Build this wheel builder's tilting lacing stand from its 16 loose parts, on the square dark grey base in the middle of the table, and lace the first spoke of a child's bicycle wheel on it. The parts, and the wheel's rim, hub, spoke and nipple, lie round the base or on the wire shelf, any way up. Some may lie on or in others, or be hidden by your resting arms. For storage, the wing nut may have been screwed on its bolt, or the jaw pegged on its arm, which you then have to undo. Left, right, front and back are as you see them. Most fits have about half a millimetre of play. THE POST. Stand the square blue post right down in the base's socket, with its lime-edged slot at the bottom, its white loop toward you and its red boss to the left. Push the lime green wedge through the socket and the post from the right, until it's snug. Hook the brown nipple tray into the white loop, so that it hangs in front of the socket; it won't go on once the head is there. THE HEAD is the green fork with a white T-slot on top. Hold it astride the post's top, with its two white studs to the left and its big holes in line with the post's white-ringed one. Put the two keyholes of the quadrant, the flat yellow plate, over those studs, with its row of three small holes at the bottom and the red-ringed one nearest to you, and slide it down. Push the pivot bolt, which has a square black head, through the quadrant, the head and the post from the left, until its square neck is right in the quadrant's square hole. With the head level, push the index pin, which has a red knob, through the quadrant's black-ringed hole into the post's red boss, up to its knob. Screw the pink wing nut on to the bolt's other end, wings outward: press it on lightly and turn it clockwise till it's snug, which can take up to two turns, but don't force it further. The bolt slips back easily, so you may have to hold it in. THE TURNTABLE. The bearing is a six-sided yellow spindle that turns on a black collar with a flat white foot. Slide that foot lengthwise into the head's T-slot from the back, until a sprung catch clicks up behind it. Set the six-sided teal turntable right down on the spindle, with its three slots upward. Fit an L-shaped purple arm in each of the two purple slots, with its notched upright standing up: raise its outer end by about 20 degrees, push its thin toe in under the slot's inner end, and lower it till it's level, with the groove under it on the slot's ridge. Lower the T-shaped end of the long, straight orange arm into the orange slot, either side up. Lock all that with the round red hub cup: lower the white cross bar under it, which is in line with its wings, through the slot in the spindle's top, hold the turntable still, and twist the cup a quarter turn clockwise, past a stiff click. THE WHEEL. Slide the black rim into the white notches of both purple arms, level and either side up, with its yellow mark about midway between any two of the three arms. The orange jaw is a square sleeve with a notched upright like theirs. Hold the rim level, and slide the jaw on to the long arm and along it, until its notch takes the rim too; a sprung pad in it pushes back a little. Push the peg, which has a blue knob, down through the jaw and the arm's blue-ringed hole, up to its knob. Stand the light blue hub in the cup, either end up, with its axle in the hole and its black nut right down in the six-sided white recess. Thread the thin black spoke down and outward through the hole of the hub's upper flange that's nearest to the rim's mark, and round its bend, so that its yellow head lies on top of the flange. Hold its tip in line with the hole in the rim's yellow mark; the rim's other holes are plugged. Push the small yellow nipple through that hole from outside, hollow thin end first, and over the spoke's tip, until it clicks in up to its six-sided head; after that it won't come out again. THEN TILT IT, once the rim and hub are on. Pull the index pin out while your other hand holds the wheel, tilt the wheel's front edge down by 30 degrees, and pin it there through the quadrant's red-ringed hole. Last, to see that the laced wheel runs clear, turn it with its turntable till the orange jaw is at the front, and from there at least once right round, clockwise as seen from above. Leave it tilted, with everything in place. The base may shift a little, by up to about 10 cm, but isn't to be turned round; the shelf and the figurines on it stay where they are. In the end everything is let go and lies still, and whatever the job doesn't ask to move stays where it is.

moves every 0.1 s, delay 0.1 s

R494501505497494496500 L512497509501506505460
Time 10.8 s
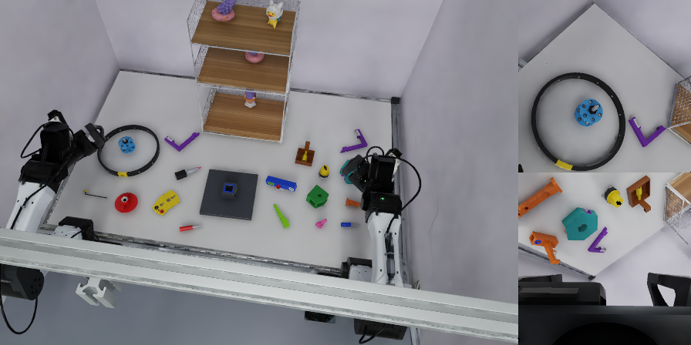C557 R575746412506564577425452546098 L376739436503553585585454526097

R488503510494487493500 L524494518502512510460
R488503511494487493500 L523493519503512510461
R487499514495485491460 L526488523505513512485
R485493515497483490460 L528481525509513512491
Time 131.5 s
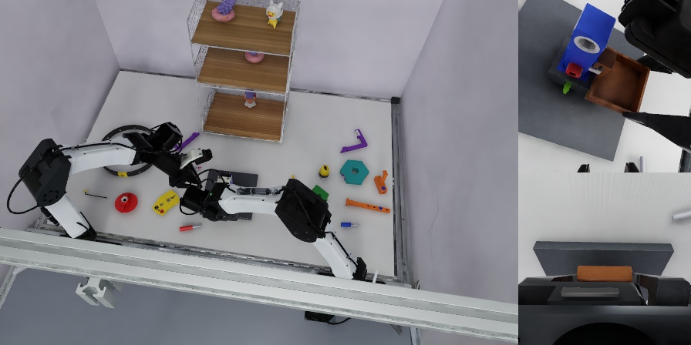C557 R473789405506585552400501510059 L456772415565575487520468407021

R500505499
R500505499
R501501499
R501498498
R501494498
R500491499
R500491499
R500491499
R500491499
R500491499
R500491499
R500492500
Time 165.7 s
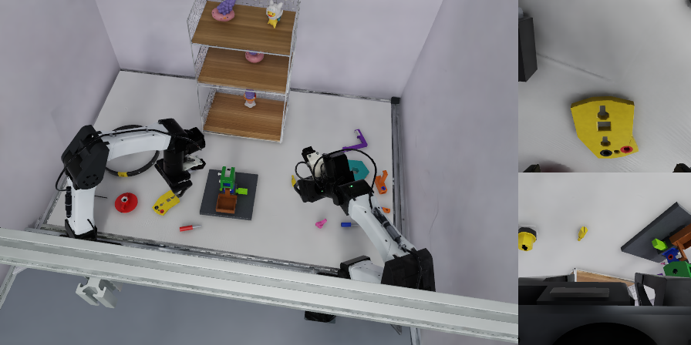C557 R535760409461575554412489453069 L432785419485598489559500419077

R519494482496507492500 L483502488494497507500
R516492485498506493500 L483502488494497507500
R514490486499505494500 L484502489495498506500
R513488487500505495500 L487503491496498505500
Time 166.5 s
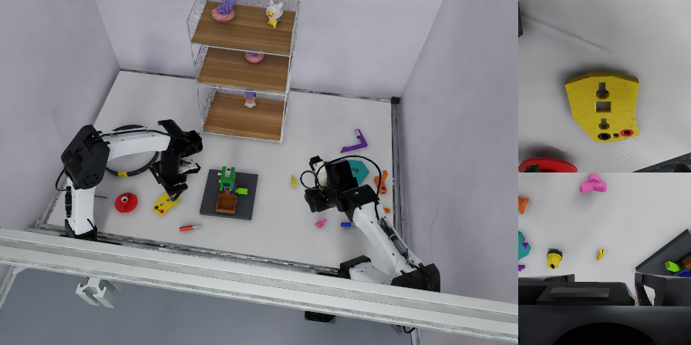C557 R542762402475582552409498459069 L427785416479596483561499421077

R508489492500504498500 L502500501
R506488494501503499500 L502500501
R505488496501503499500 L502500501
R504488497 L502500501
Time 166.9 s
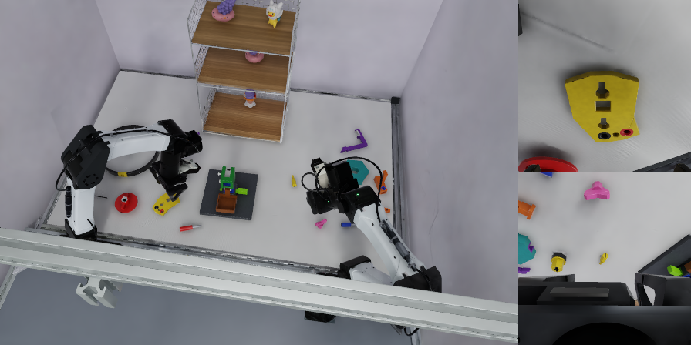C557 R544762400477583552408499460069 L427785416479596483561499421077

R504488498 L502500501
R503488498 L502500501
R503490498 L502500501
R502494498 L502500501
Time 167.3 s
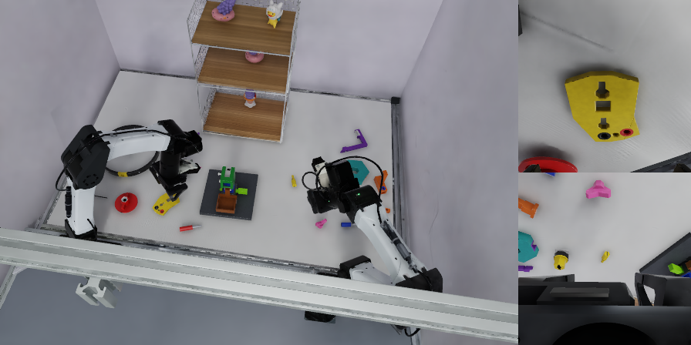C557 R544760400478582553408500462069 L427785416479596483561499421077

R501499498 L502500501
L502500501
L502499501
L502499502
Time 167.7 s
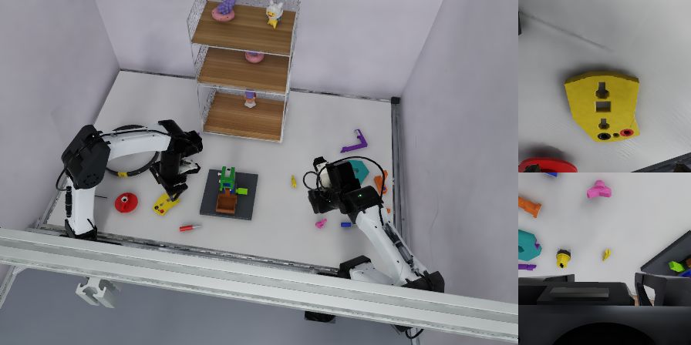C557 R545759400479582553407500463069 L427785416479596483561499421077

L502499501
L502499501
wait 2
L500511501501499499500
L500521500502499498500
L499528500502498498500
L497530498
L499522500
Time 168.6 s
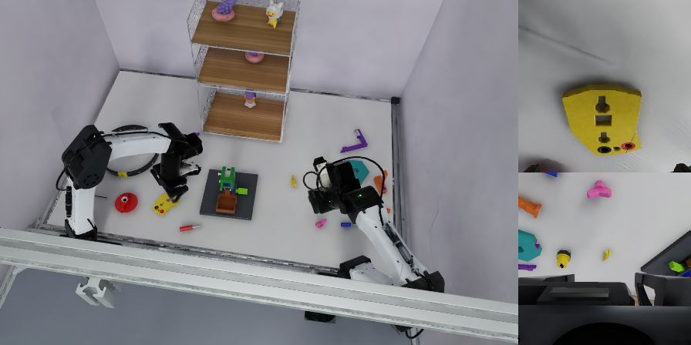C557 R545759400479582553407500463069 L427789416480597484561499421077

L498518499
L495516497
L492515495499498501500
L492514495
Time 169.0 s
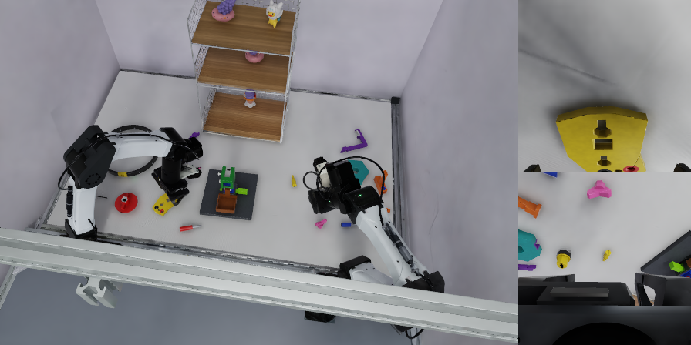C557 R545759400479582553407500463069 L427794416481597484561499421077

L493513496
L492514495499497501500
L491514495498497502500
L492511496499497502500
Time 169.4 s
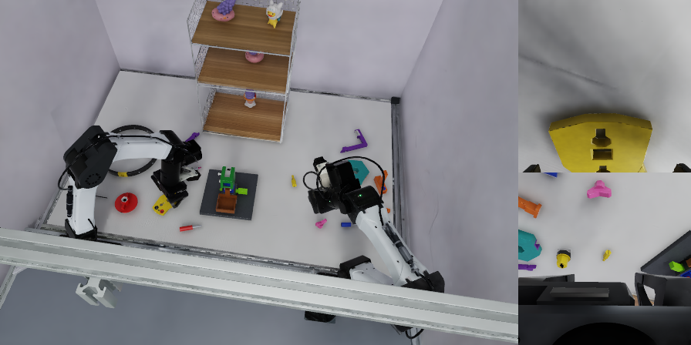C557 R545759400479582553407500463069 L427796415481597484562499421077

L493509497499498502500
L493507497
L493506497
L493506497
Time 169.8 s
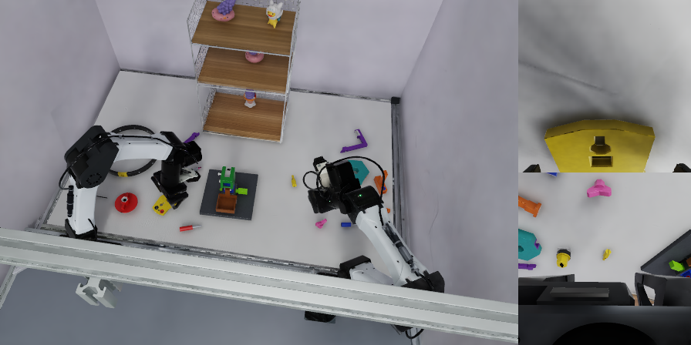C557 R545758400479582554407500463069 L426797415481597484562499421077

L493506497
L494505498
L496503499
L498502500
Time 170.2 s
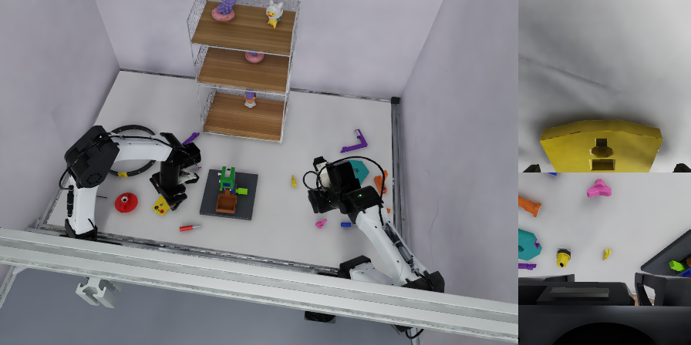C557 R545758400479582554407500463069 L425798414480596483563499422077

hold
hold
hold
hold
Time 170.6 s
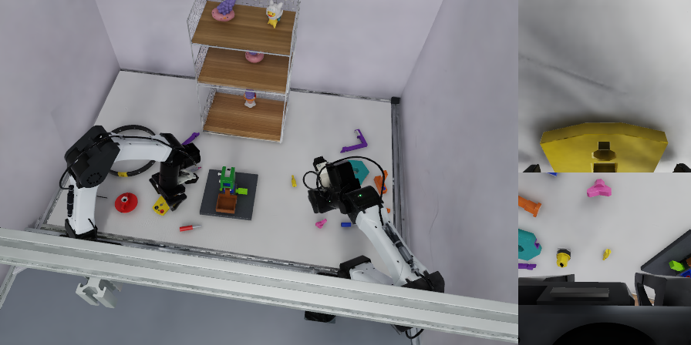C557 R545758400479582554407500463069 L425799414480596483563499422077

L499499498499500500460
L498498497498500501460
L503484499499500497460
L509470501499500493460
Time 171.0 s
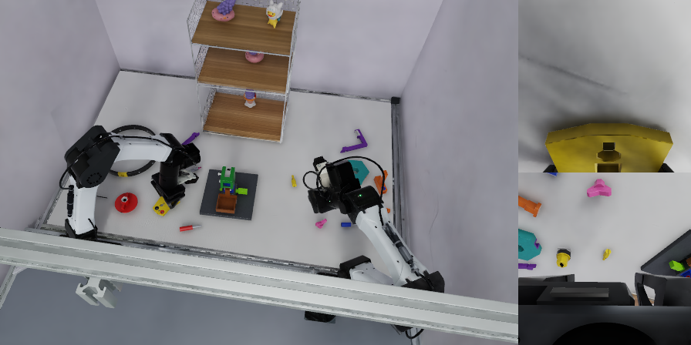C557 R545758400479582554407500463069 L425799414480596483563499422056

L511467501500500492460
L522464506501501484460
L531466509503502476490
L537471510503503471490
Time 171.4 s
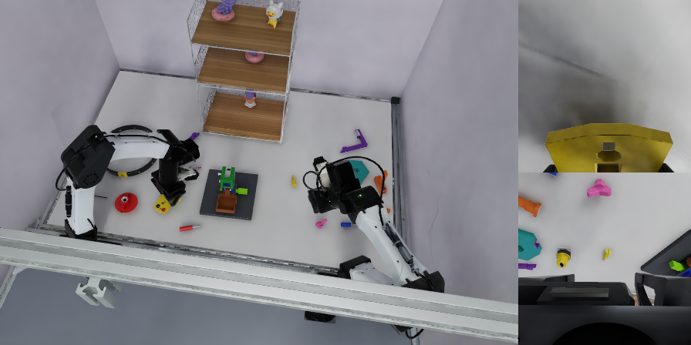C557 R545758400479582554407500463069 L427795415486597481565495424056

L543474513504504468490
L544476513505506467490
L543477511505508467490
L542474512507509467490
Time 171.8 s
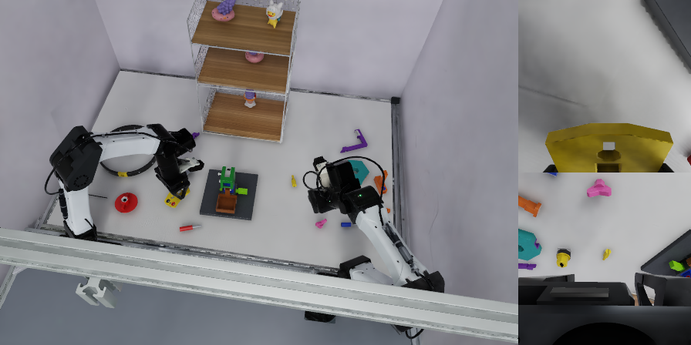C557 R545758400479582554407500463069 L435790418510598483562481424056

L544469513508509466490
L544463514510510465490
L543460514511511465490
L540456513512512465490
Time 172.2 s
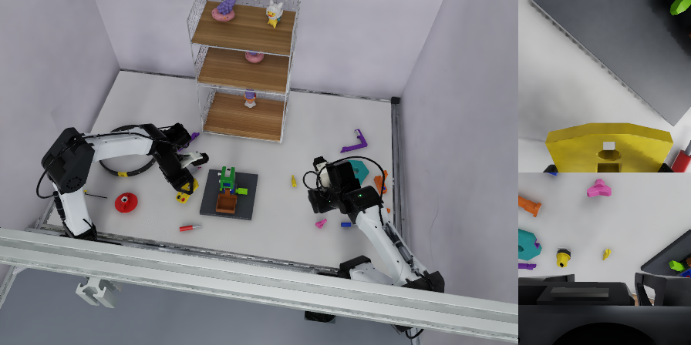C557 R545758400479582554407500463069 L445785421536593487551469420056

L539453513513512465490
L537450511514513465490
L535448510515514465490
L533445509516515466490
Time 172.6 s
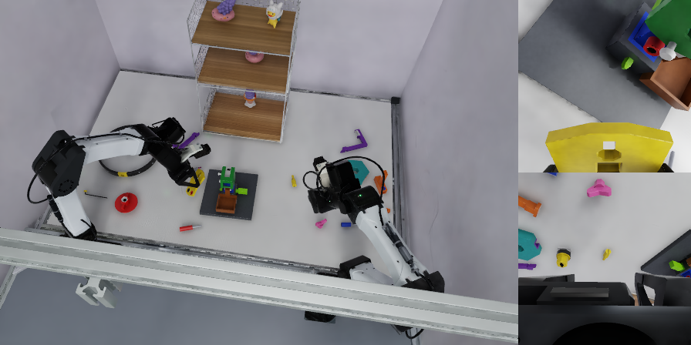C557 R545758400479582554407500463069 L451779424554584490540464416056

L531442508517515466490
L528439506519515466490
L525438504520516466490
L522438502521516467490
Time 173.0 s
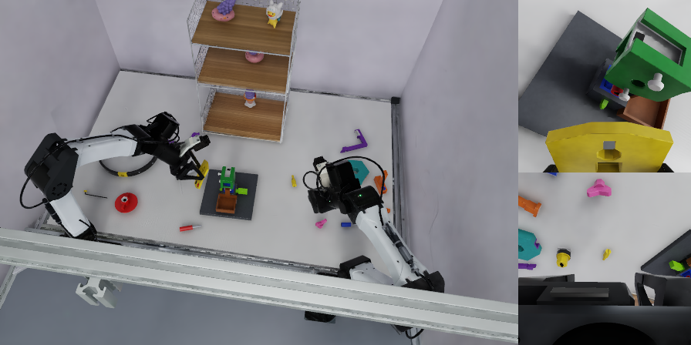C557 R545758400479582554407500463069 L456770426571570492524465410056

L520440502522516467490
L519461502523517468490
L518481502524517468490
L514499499524516471490
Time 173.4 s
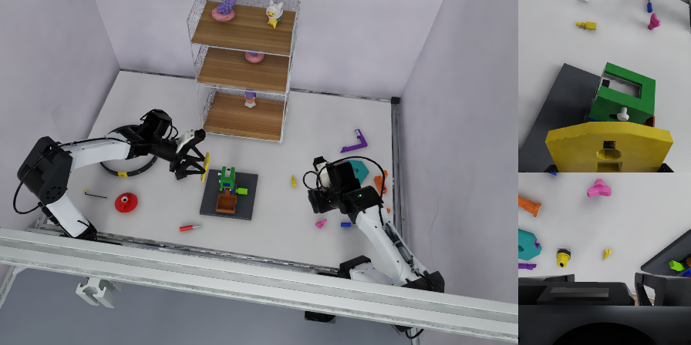C557 R545758400479582554407500463069 L459763426585553492509473404056

L512506498523514474490
L510504497522513477490
L510494499522511478490
L511486501521510480490
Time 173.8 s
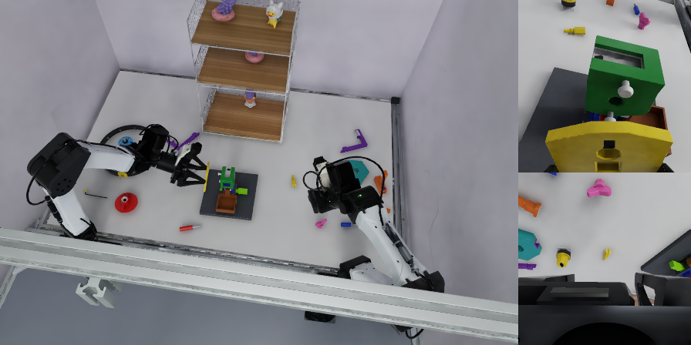C557 R545758400479582554407500463069 L459774425590541489497481402056

L513483499518508483490
L514482498515507486490
L514484496512506488490
L514486493510506490490
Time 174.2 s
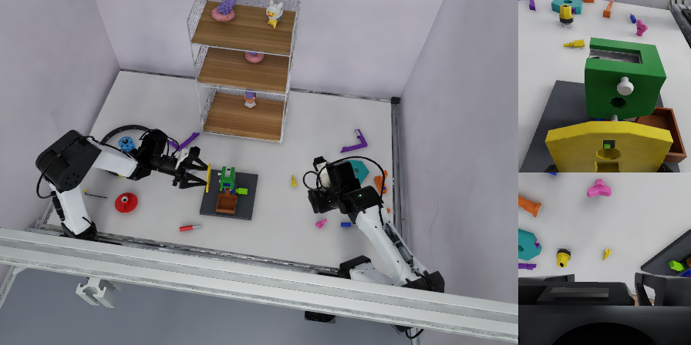C557 R545758400479582554407500463069 L461775425594534490493490401056

L514489492508506491490
L514490490507506492490
L514490491507506493490
L512489492506505493490
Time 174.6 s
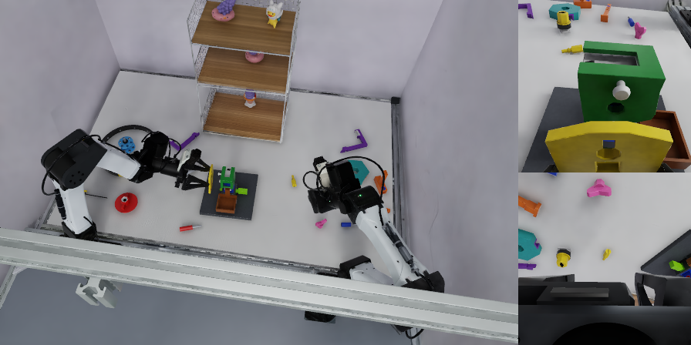C557 R545758400479582554407500463069 L462777424594532489491493401056

L510487494506504494490
L508486496506503494490
L507486496506503494490
L507486496506503494490
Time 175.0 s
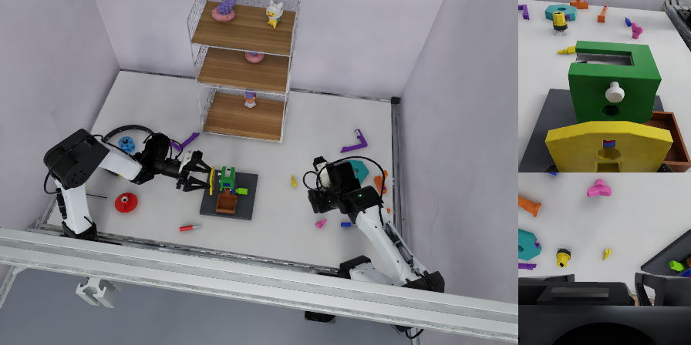C557 R545758400479582554407500463069 L463777424594531489490494401056

L507486496506503494490
L507487497505503495490
L505490498504502496490
L503493500502502497490
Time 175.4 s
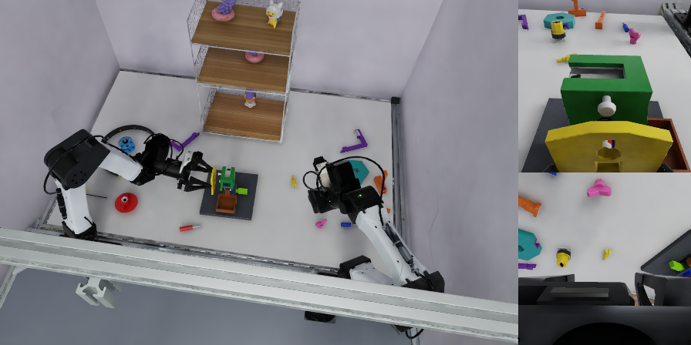C557 R545758400479582554407500463069 L465775423595528488488498401056

L501495500
L501497500
hold
hold
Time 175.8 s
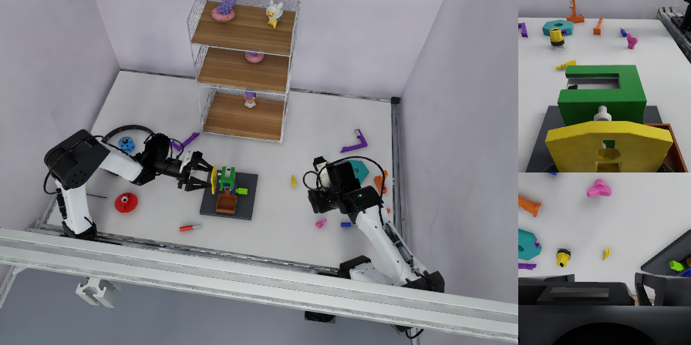C557 R545758400479582554407500463069 L465774422595527487487500401056

hold
hold
hold
hold
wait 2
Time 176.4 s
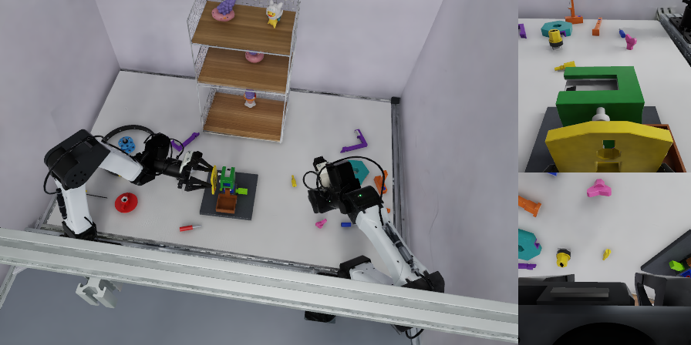C557 R545758400479582554407500463069 L465774422596526487486500401056

hold
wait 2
L502502500499498501490
L505502501499497502490
L506502501499496502490
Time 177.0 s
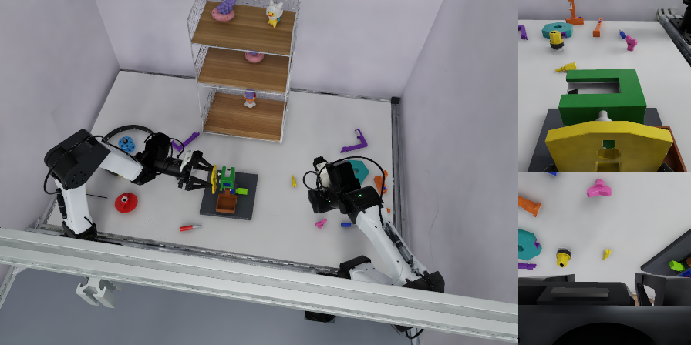C557 R545758400479582554407500463069 L466773422596526487486500401056

L505502502500496501490
L503503503500496501490
L501503504500497501490
L501502504501497501490
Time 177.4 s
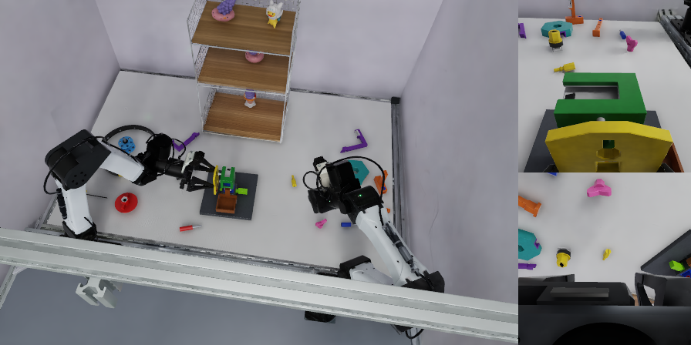C557 R545758400479582554407500463069 L467774422595527487487498401056

L501501504
L501500503
L501500502
hold
